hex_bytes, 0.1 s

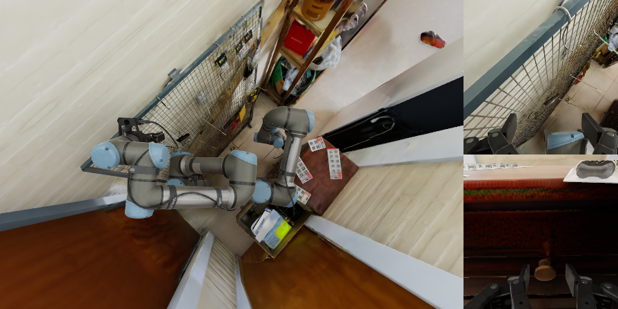R 537 1482 188, 66 42 -62, -69 0 -72, 52. L -357 767 204, 1 88 47, 100 0 -3, 88. Camera 1578, 0 99 14, 100 0 0

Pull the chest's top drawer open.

800800800800800800739800800800800800800000
